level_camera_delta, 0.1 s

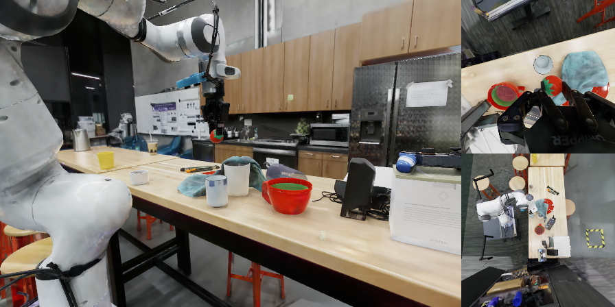R -50 43 735, 0 100 0, -59 0 81, 39. Camera 288, -1 16 99, 100 4 0

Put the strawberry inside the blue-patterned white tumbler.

R496558484501500501461
